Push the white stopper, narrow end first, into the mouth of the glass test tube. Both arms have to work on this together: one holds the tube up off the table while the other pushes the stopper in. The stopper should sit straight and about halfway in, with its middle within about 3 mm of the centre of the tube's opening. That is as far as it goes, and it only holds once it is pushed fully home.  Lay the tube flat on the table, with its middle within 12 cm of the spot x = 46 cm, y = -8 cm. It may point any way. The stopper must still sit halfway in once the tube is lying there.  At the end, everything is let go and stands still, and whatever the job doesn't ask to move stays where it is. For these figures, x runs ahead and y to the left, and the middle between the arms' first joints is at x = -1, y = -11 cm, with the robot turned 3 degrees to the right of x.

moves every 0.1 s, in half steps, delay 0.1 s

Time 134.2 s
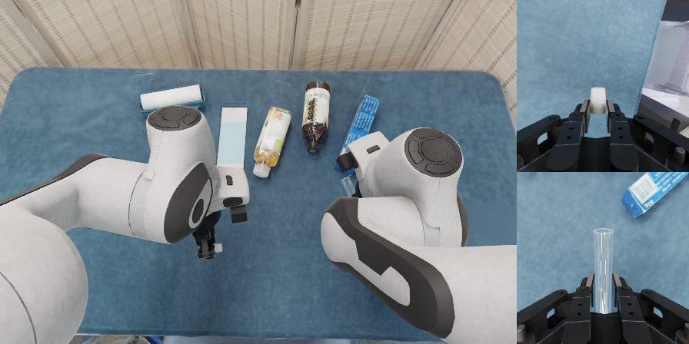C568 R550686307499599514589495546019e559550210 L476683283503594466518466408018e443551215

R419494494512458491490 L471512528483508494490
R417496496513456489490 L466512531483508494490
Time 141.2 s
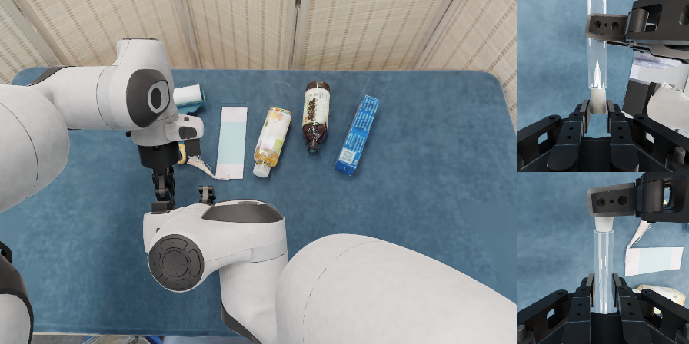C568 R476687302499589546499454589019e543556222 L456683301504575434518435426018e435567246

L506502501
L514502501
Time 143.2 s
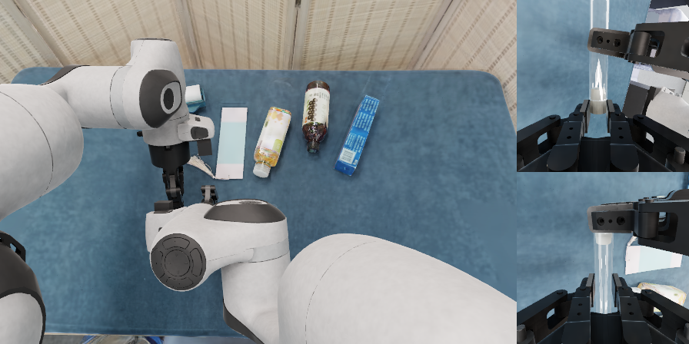C568 R478687303500589546499454589019e543556222 L460684302503575434520435426018e437567247

R492498500 L506500499
R490498500 L506500499
R490498500 L506500499
R490498500 L506500499
R490498500 L506500499
R490498500 L506500499
R490498500 L506500499
R490498500 L506500499
R490498500 L506500499498500498524
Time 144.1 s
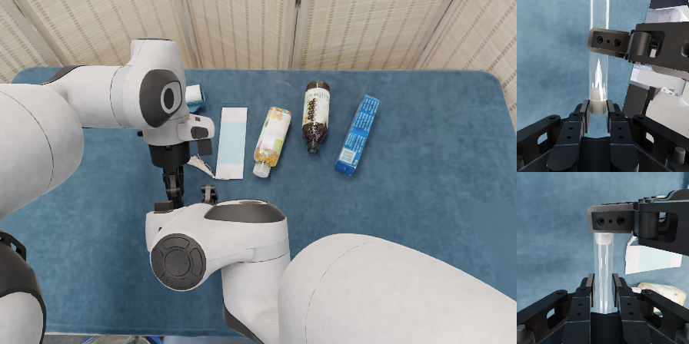C568 R478687303500589546499454589019e543556222 L460684302503575434520435427018e437568247

R490498500 L506500499498500498524
R490498500 L506500499498500498524
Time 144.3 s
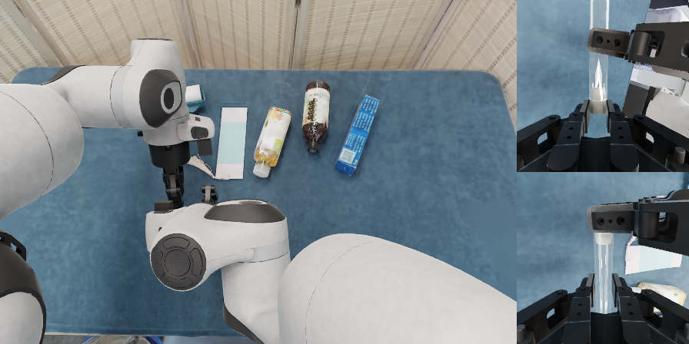C568 R477687303499589546499454589019e543556222 L461684301503575434520435427028e437568247

R494500499 L500502502500500500514
R502504498 L486502507
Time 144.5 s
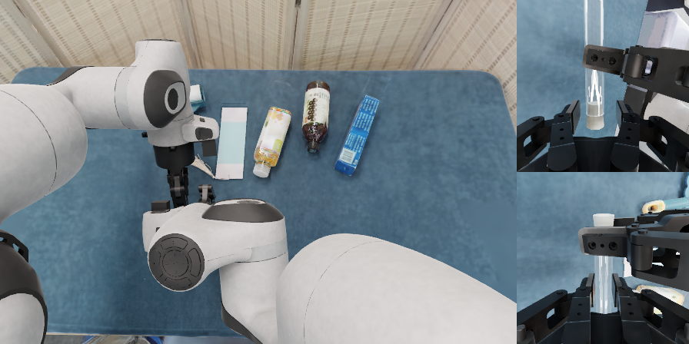C568 R475686303498589546499454589019e543556221 L463684301503575433519434427042e437568247

R509506498 L480502508
R510506500 L480502508
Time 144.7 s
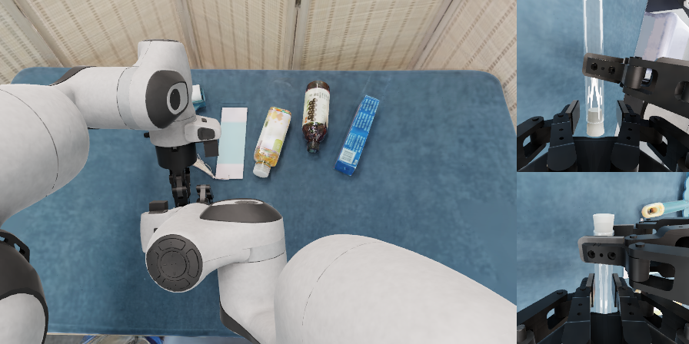C568 R475686303498589546498454589019e543556221 L463684301504575434519434427042e437568248

R510506500 L483502504
R510506500 L487502503
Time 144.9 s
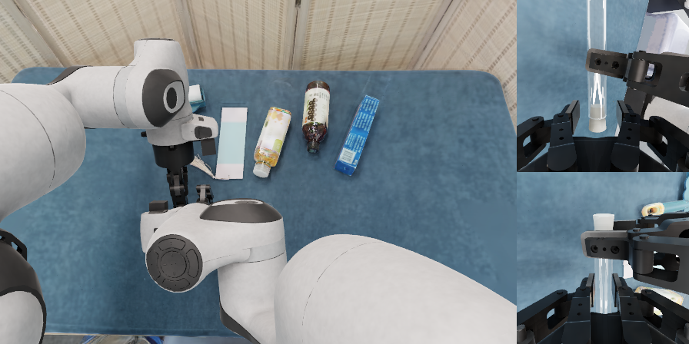C568 R475686303498589546498454589019e543556221 L462684302504575434520434427042e437568248

R510506500 L494502501
R508506500
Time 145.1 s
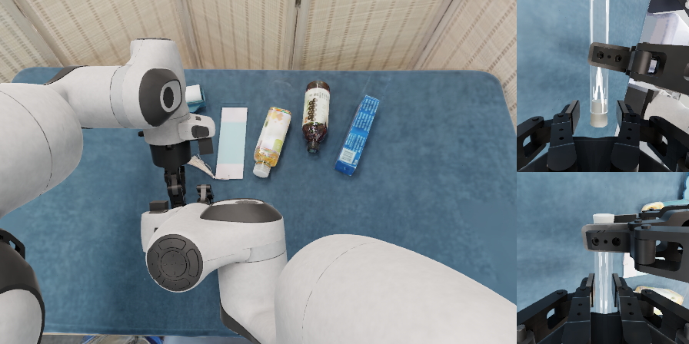C568 R476686303499589546499454589019e543556221 L461684302505575434521434427042e436568248

R504506499
R502504498 L487492505
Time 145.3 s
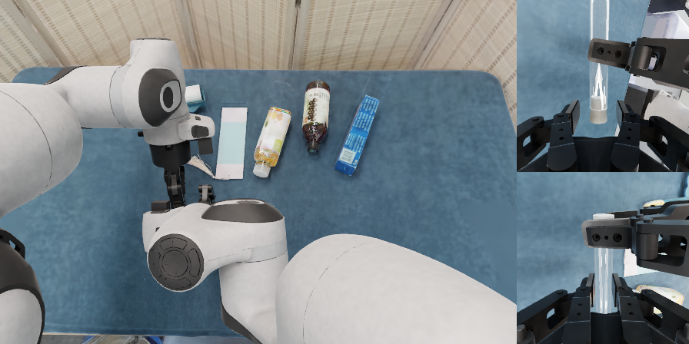C568 R476686303499589546499454589019e543556221 L461684302505575434521434427042e436568248

L475482511
L454464520
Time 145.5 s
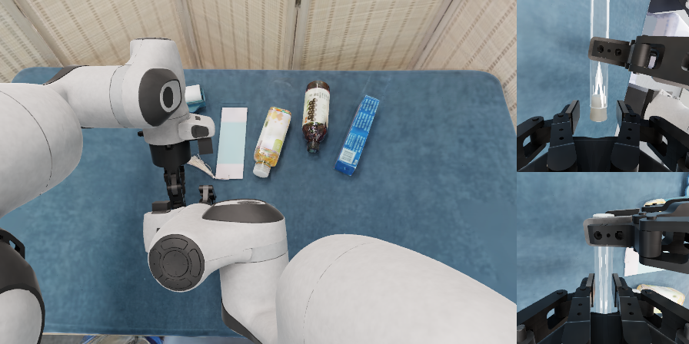C568 R477687302499589546499454589019e543556221 L460684302504575434521435427042e436568248

L436448529
L427440535
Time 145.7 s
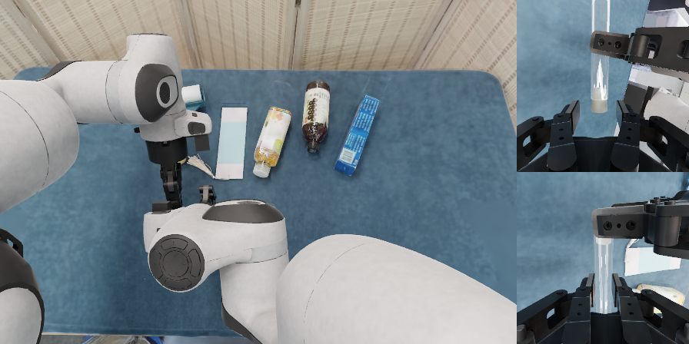C568 R477687302499589546499454589019e543556221 L457681304504575434521434427042e436568248

R498516502488502497490 L421444521508502500500
R495530503477502493490 L419452506516502500500
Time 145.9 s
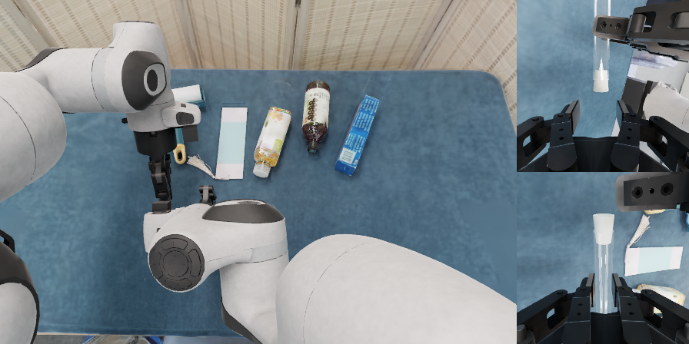C568 R477687302500589545499455589019e543556222 L451677307504575434521435427042e434568247

R493542503470504489490 L419458488524504501500
R486548507466504488490 L419460476529504500500
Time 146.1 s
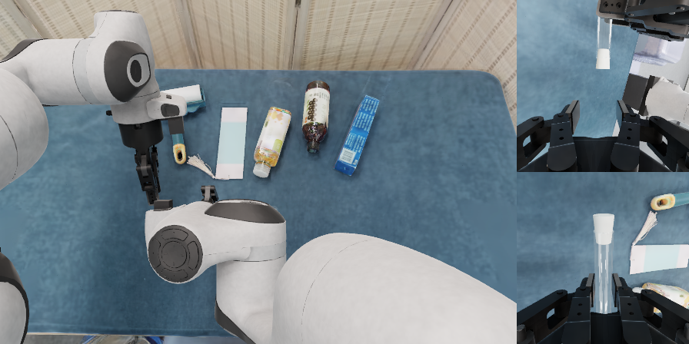C568 R478689302504592539498461592019e543557223 L446675309504578437521438425042e433566245

R480552508463504490490 L419460467533504501500
R480552508463504490490 L419460461532504503500
